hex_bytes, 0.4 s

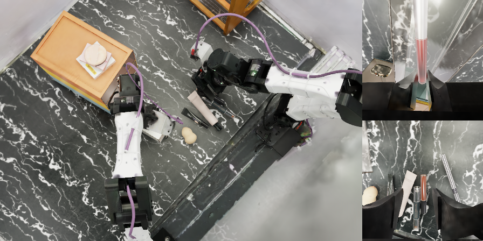R 72 1188 363, -60 76 23, 54 18 82, 56. L -146 1213 279, 10 99 12, -30 15 -94, 14. Camera 1264, 0 98 20, 100 0 0

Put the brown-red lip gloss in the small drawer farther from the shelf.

8008008008008008006097F980C801800800800FFF
